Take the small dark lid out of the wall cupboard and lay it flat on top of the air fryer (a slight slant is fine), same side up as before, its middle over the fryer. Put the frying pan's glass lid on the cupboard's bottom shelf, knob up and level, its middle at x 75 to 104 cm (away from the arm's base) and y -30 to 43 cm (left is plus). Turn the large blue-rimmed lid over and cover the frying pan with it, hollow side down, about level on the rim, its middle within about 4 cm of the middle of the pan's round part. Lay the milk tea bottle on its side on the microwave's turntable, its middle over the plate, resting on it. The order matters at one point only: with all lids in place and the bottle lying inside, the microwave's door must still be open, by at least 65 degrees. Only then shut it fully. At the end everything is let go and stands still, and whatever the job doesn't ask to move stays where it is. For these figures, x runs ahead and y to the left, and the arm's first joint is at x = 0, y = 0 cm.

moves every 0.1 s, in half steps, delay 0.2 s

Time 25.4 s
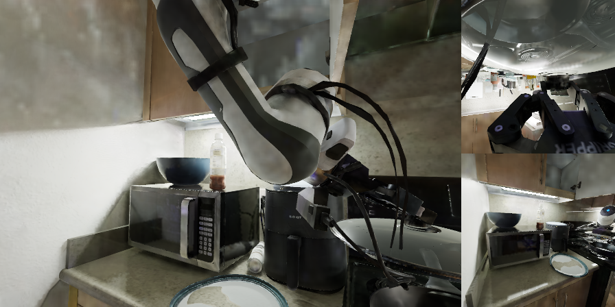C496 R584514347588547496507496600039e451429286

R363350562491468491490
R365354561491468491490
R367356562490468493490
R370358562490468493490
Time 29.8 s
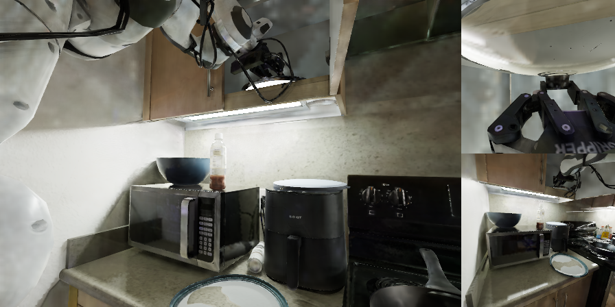C496 R549411457566542562432499573039e459439322

R496502492
R496502495
hold
hold
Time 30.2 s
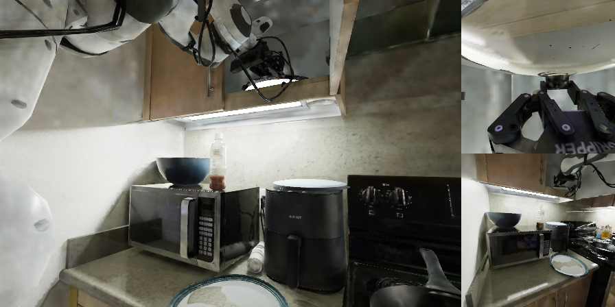C496 R549411455566544561432500573039e459439321

hold
hold
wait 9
R500500503500500500518
R500500503500500500518
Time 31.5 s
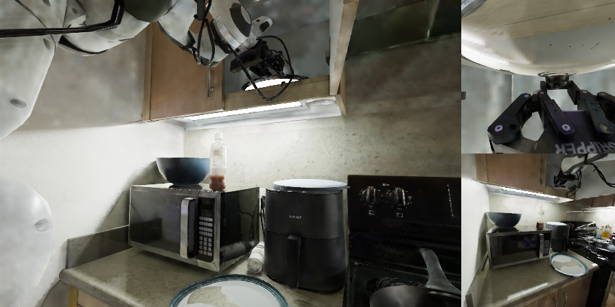C496 R548411455565544561432500573039e458439321

R500500503500500500518
R500500503500500500512
hold
hold
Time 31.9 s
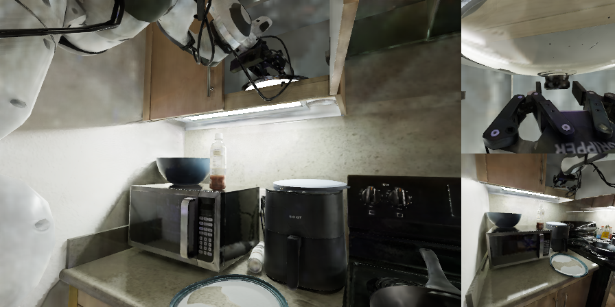C496 R548411455565544561431501573056e458439321

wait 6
R491492491
R481482482
R457464460
R436448435
R408462395495502497500
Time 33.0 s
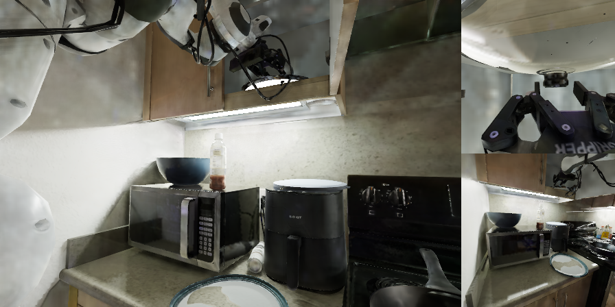C496 R547410454565544562431501573058e458438320

R390486362491504496500
R378520337486504495500
R369546323482502494500
R370578328480500493500
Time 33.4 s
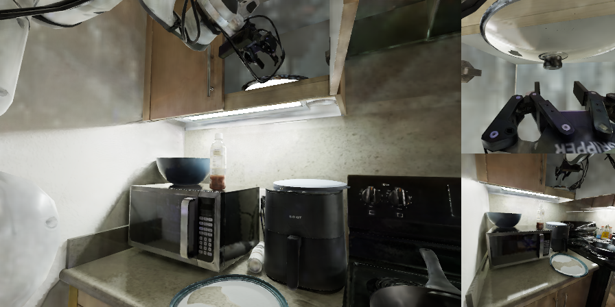C496 R537401444569542559433506574058e453433309

R371604339480500490500
R383642365477498488500
R393670384473498486500
R405696405470498483500
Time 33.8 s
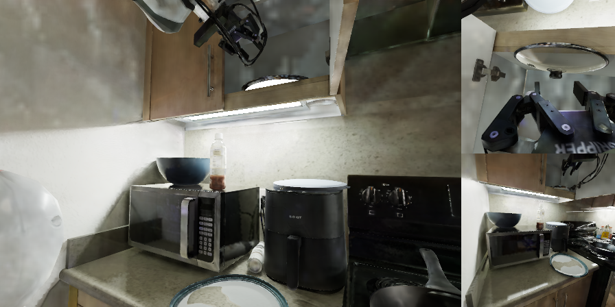C496 R521405422572544553435517574058e446429284

R416708418470498483500
R421712424468498482500
R424710424468498482500
R424706424470498481500
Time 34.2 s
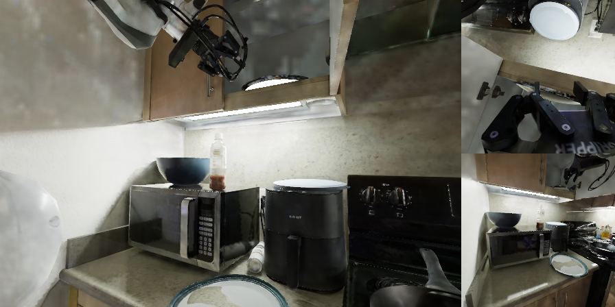C496 R507428412575546547436534569058e440430267

R425702422471498479500
R427700423471498479500
R430698423471500479500
R431694424471498479500
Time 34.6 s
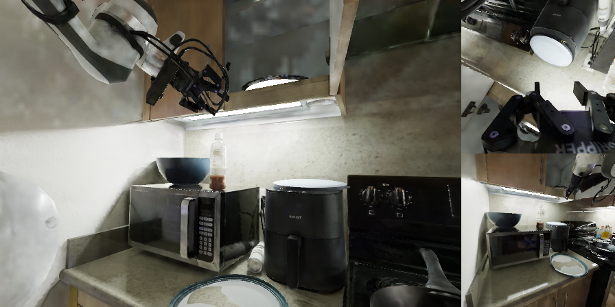C496 R496456405579547539439551561057e436432260

R436692425471498479500
R441690424471496479500
R447690423471496479500
R456688424468494480500
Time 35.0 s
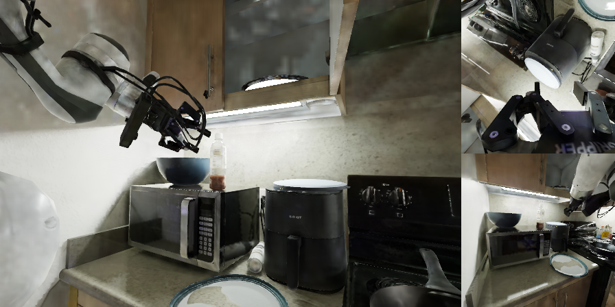C496 R485484397583545532444566550057e433433258

R460690425468492480500
R466692427465490480500
R472692426464488482500
R479692423463486483500
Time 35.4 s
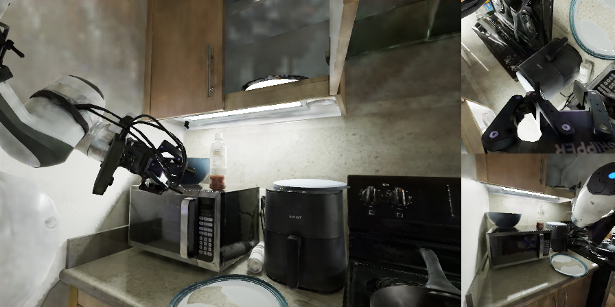C496 R478510387587542527451579536057e430433261

R485692421462486485500
R489690419460486484500
R490690417459484485500
R491676423462486488500
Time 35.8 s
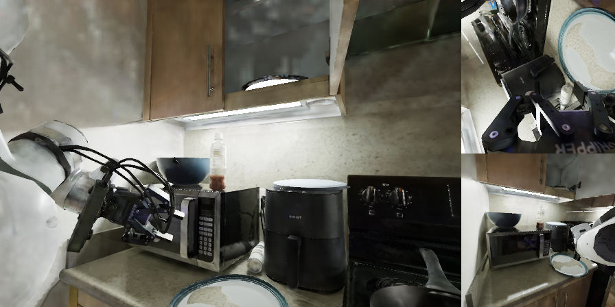C496 R474535378589540524456588517057e431430274

R494662429467488488500
R498626444476492493500
R499596457483494496500
R501560471491496499500
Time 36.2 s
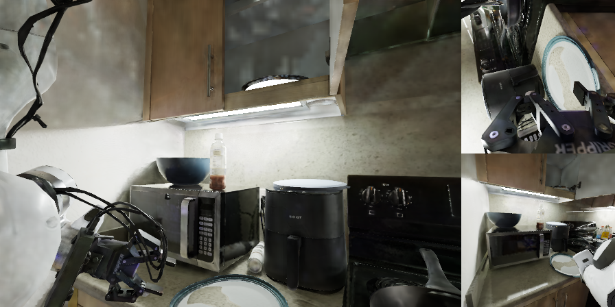C496 R473558369590537523462593497057e433430295

R502534480
R503518482
R506510482
R506508482
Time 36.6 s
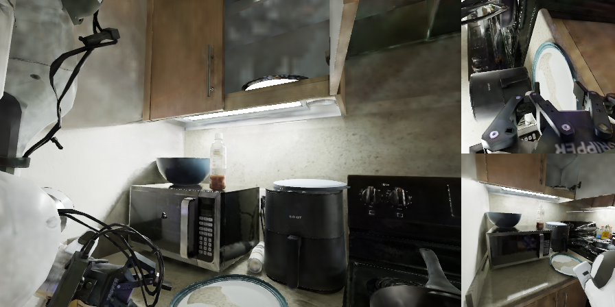C496 R472566366590537522464593491057e436432308

R507508480
R507506483
R504504488
R502502494
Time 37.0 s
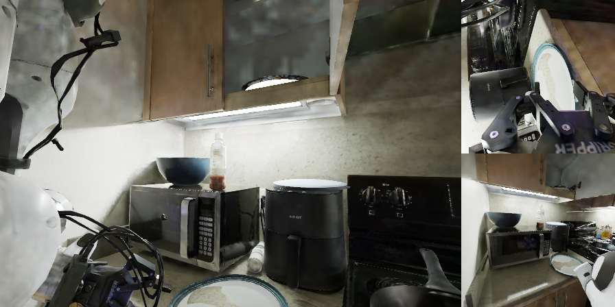C496 R472567365590537522464593491057e436432309

hold
hold
hold
hold
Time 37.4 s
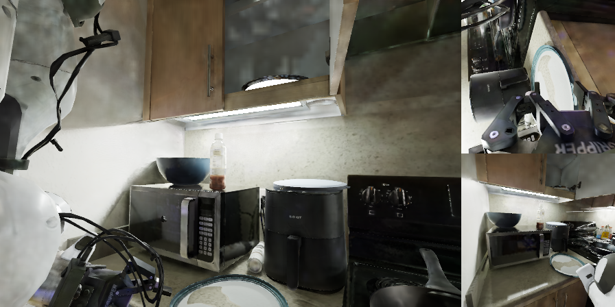C496 R472568364590537523464593491057e436432309

R502512504500500497500
R504524505500500493500
R511552508499498484500
R515580510499498477500
R520592514498500479500
R527596514496502482500
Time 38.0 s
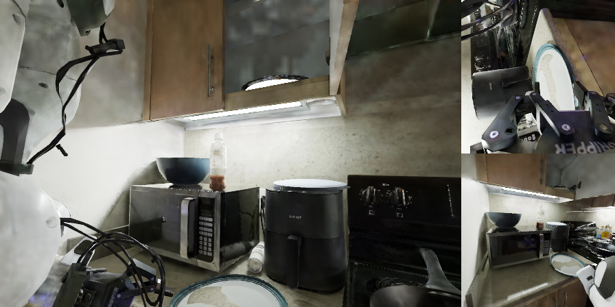C496 R474569365591533526469595491057e437435315

R538578515495504487500
R547556517497504490500
R553536518499504492500
R555524520499502494500
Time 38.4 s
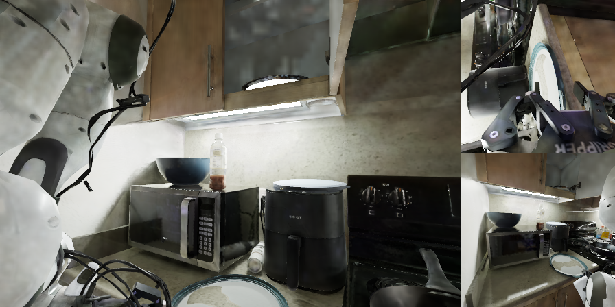C496 R478580366593527526475596490057e442445334

R548516515
R540512509
R527510504
R515510503
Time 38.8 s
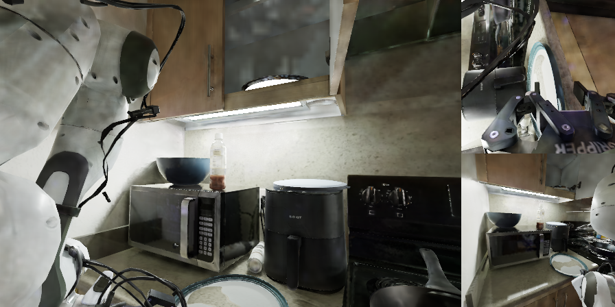C496 R485583369593525526476597490057e445449339

R509508501500502497460
R509508501500502497460
R507508500500502497460
R509508501498502496460
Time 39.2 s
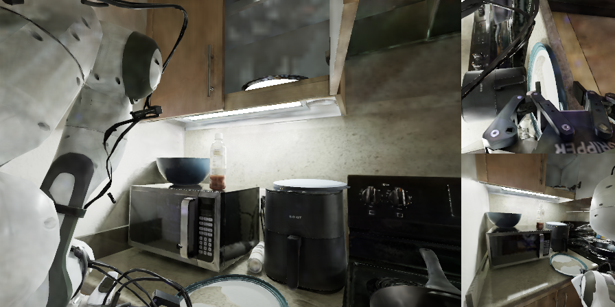C496 R486583369593525526477597491050e446449339

R506506502498502496464
R503504502500502497473
R500500503500500497482
R497498500498500499487
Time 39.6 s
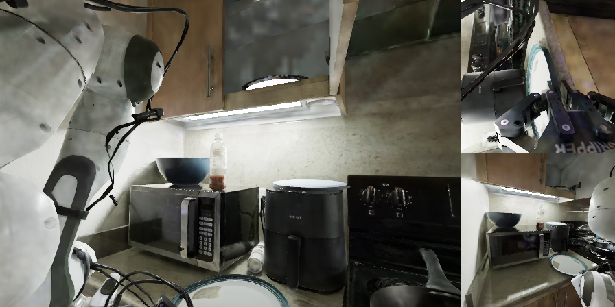C496 R487585369594525525477597490015e446450340

R497498500500500500487
R497496500500500500488
R497496500
R497496500
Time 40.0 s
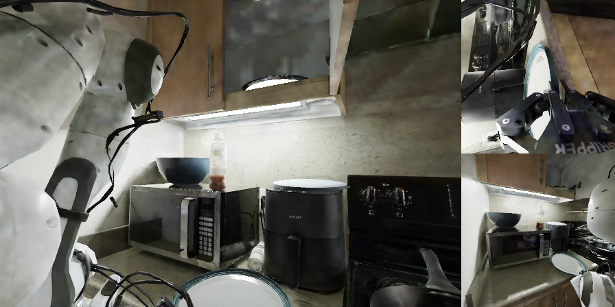C496 R487585369594524525478597490012e446451341

R497496500
R497496500
R497496500
R497496500
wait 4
R499488494500506500490
R498480486500510500490
R497444483500516500490
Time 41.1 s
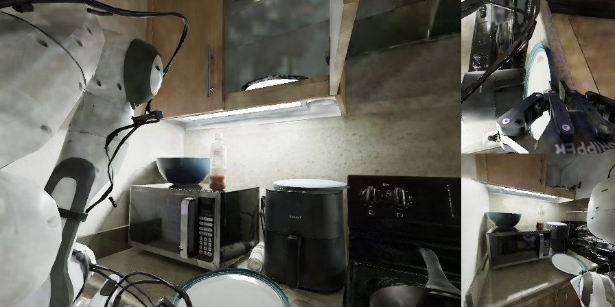C496 R487585369594524525478597490012e445451341

R497414483499520502490
R501372488485516497490
R505344493470510493490
R512318494449504488490
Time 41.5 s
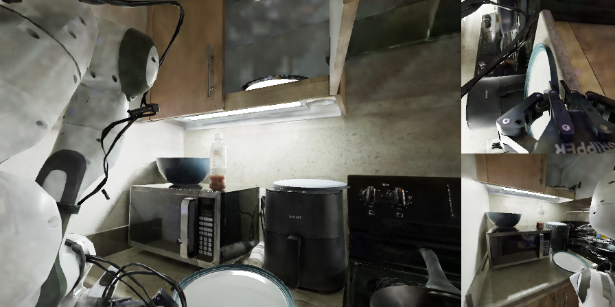C496 R486578368596523517478597492012e444447336

R519304491434500485490
R521298491423496484490
R523298489418496483490
R525310489414494483490
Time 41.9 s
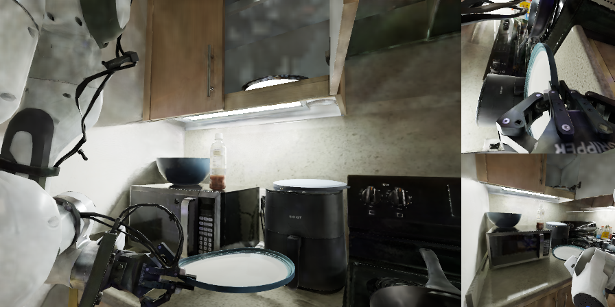C496 R486554370598519508484594469012e439435315

R527324487411496480490
R532348483405496479490
R538368481400498478490
R544392480395500479490
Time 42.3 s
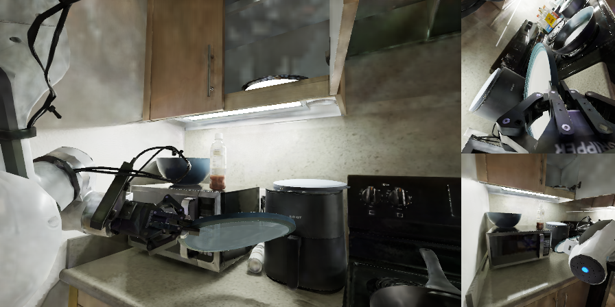C496 R488527371599514504493573432012e434429290

R549404483392502479490
R554412487390502478490
R556414491390502478490
R563424491390502478490
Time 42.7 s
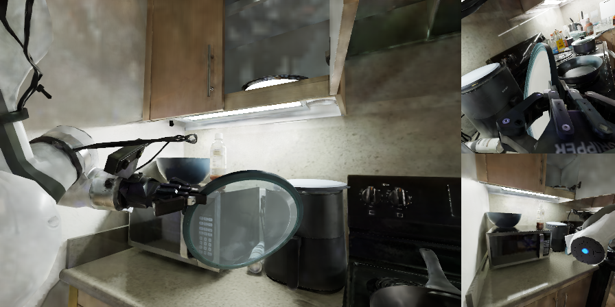C496 R492512370600506501499530405012e433429279

R570430488390502478490
R580444484389502477490
R587454478389504477490
R596470475389504477490
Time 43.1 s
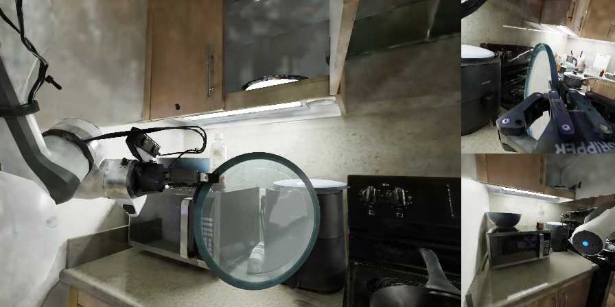C496 R499502370600498500500476403012e433429276

R602482474389504480490
R609498472390502483490
R613508470391502484490
R621526468400500485490
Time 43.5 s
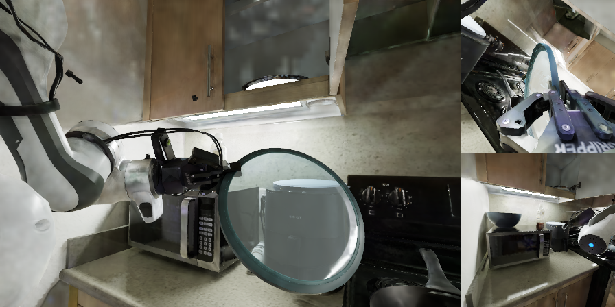C496 R511497367599487502493429430012e433429274

R629542467408500488490
R640566465418500491490
R650588465427500492490
R643596472439498496490
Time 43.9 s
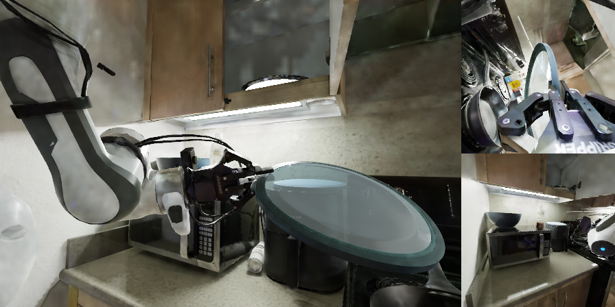C496 R528500363598483509486406470012e434429275

R633600479447498499490
R603582490457498501490
R580562501467500501490
R553542506479500502490
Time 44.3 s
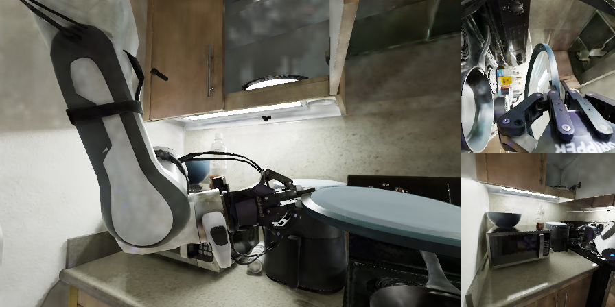C496 R546510357597482514482402497012e441428284

R534528507486500502490
R523518506489498502490
R520514502492498501490
R519512501492498501490
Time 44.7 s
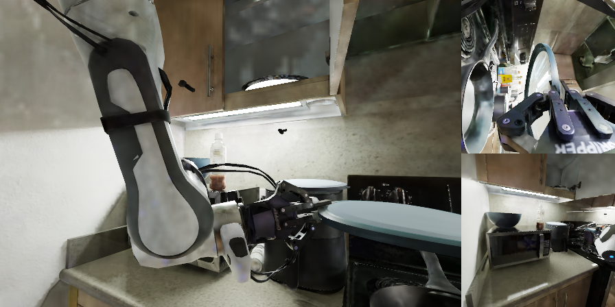C496 R552515357597483515483402505012e446429290

R518514498492500501490
R517514497493500503490
R512510501
R506506502
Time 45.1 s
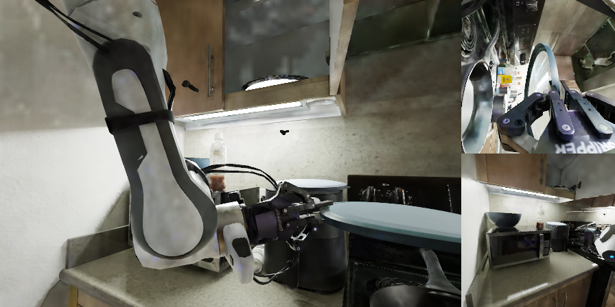C496 R553516357597484516482402507012e447429291

hold
hold
hold
hold
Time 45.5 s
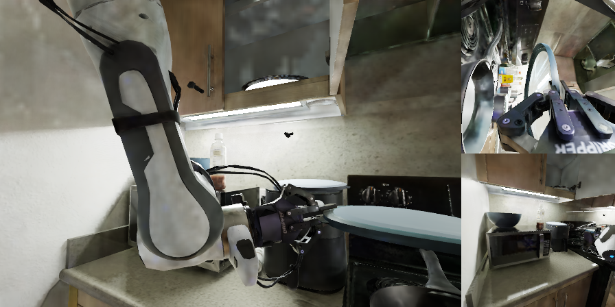C496 R555517357597485516483402509012e448429292

R505510496
R510524493
R526552484503500502490
R540576475507500505490
R553592471508500506490
R555600471509500504490
R555598475509500504490
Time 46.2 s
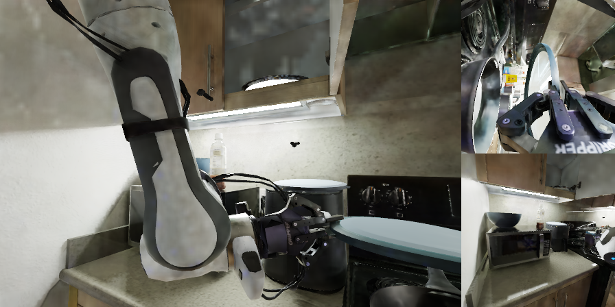C496 R558524355598488517486401510012e452430296

R548594480509500501490
R535578488508500499490
R523564495508500496490
R514546500508498496490
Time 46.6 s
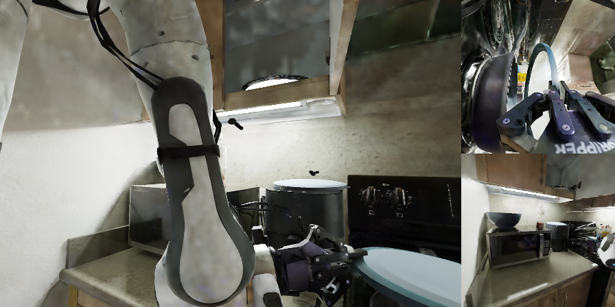C496 R565538350598492516491401509012e463434306

R509530501508498496490
R504512501508498496490
R501500498508498496490
R497498498508498496521
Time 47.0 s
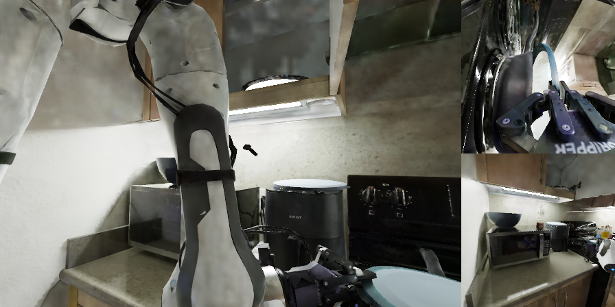C496 R568546350598493516491401509012e469438312

R495496497508500496521
R495498497507500497521
R495498497507500497512
R494498498505500496500
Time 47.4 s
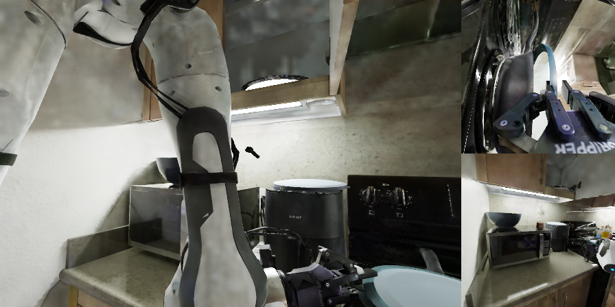C496 R568546350598492516491401508025e470439313

R494500498
R494500498
R494500501
R494500501
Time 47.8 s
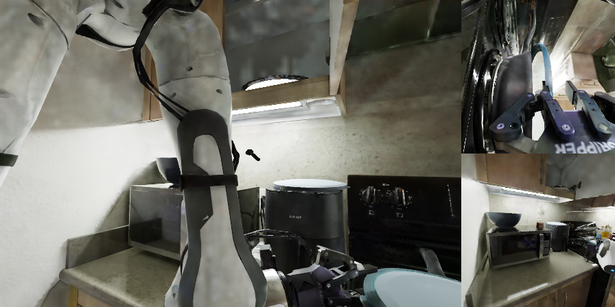C496 R569545350598490516489401506032e471439314

R493498503
R493498503
R494498501
R496498499
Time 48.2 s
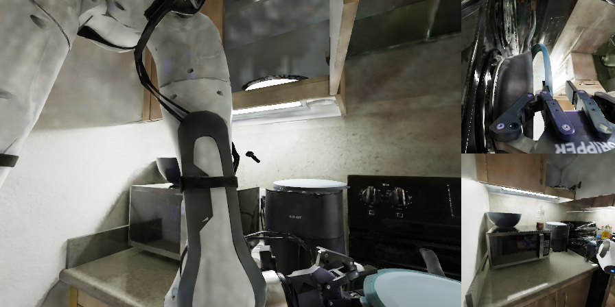C496 R568546350598490516489401505032e471439314

hold
hold
hold
hold
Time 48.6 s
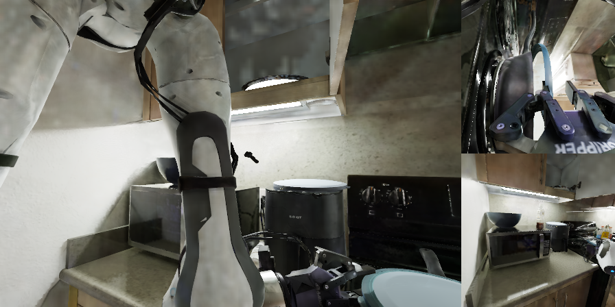C496 R568546350598490516489401506032e471439314

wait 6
R490498500
R478500499
R456502500
R436504501
R419494506508498506500
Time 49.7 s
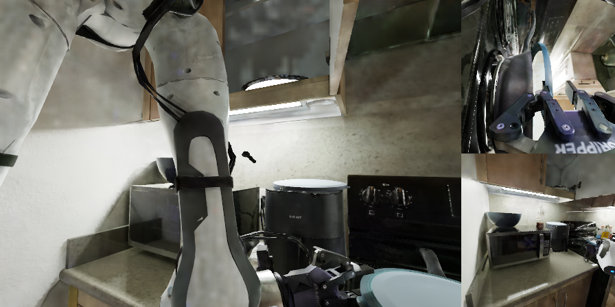C496 R566546349598490515489401505032e470439314

R412482513516498509500
R410442529545500527529
R411406545570504543529
R415394557590510557526
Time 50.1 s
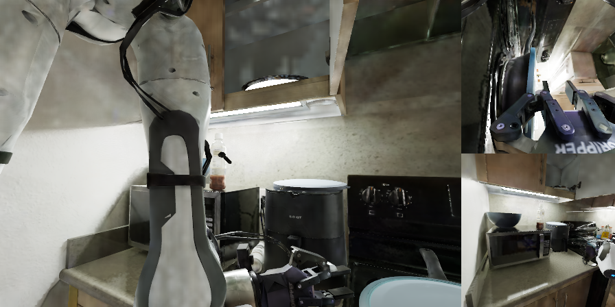C496 R555546351599492515492400501034e464437312

R417388564598514563517
R419400565600516567509
R424414569602518568500
R428426574600522569500
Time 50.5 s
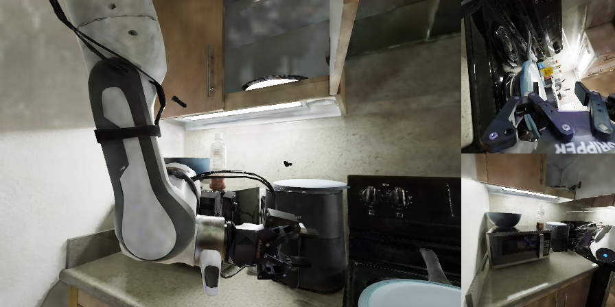C496 R544534359599513508515409461061e446429293

R433432577600524569500
R433440583596530569500
R431444586593536566500
R426452593587544564500
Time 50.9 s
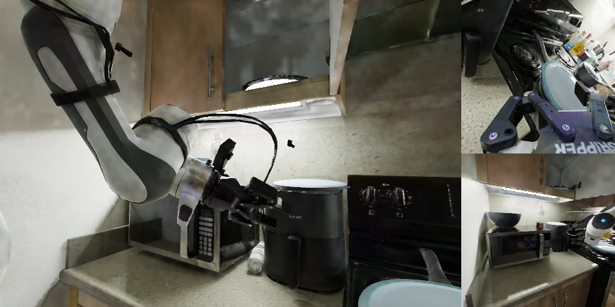C496 R531522368590542509532448421061e434430273

R423458597582552564500
R417466603575560563500
R414470606568568566500
R414474606561576566500
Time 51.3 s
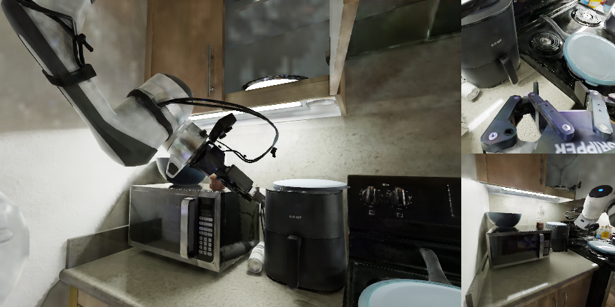C496 R518515379575565514521497402061e434431266

R413480612554582566500
R415484616548586564500
R416488617543590563500
R421492618538594557500
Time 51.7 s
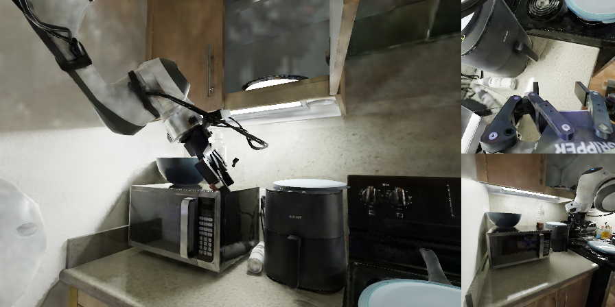C496 R502511392553583516480530407061e437430269

R426496617532598552500
R430500615523604546500
R436504614519608543500
R440510615509612539500
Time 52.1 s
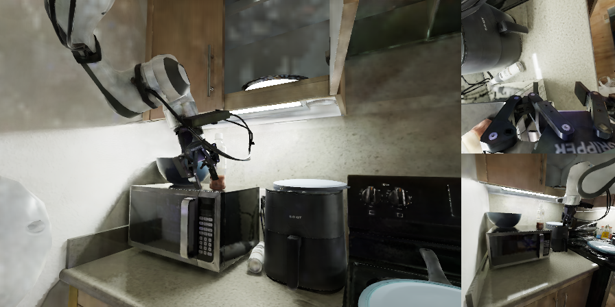C496 R486509405532593515432534435061e440429280

R446514614503616537500
R450518614497618535500
R452520616496618534500
R459518609495608531500
